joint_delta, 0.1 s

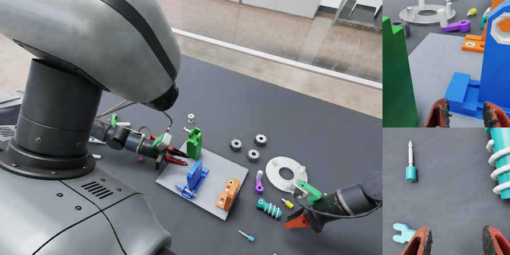R joints 19 114 -77 24 -69 -43, 318 -329 73, -30 52 -80, 86 -22 -46, 29. L joints 6 137 -70 52 -6 -5, 348 28 58, 26 -95 -19, -96 -27 -1, 20. Camera 4 -197 696, 57 33 -76, 50 -87 0

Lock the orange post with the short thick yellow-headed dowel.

R431491346704530245501 L500500500500500500499
